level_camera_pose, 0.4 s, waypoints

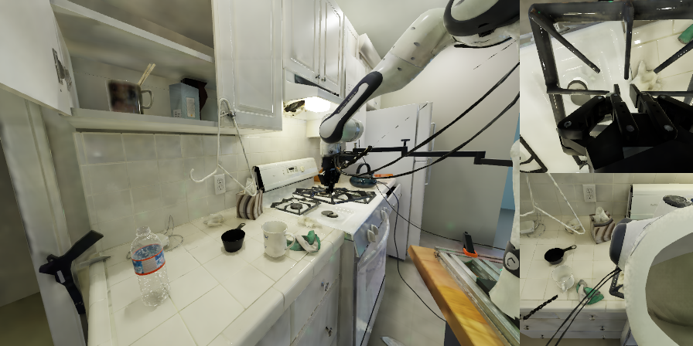R 324 215 778, 1 100 -1, -87 0 -50, 18. Camera 376, 0 15 99, 100 3 0
R581554445501600499413500450018

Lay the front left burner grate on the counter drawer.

R575552428500600499407500462058
